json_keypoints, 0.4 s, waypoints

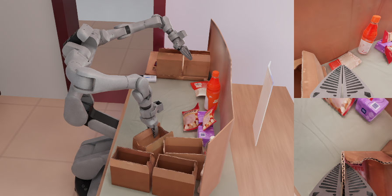R 424 -274 123, 17 17 -97, 73 -68 1, 8. L 637 483 237, 64 -35 -68, -47 -88 1, 0. Camera 510 -1555 1256, -8 82 -56, 100 10 0
{"right": {"points": [404.1, -294.5, 239.1, 414.4, -264.2, 122.6, 434.6, -283.1, 122.8]}, "left": {"points": [559.3, 525.6, 318.6, 631.9, 474.6, 237.2, 641.4, 492.2, 237.1]}}

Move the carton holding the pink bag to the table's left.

{"right": {"points": [403.5, -294.1, 252.6, 415.2, -266.6, 136.0, 429.7, -280.3, 135.9]}, "left": {"points": [559.1, 524.5, 318.2, 632.3, 474.6, 236.7, 641.9, 492.2, 236.9]}}
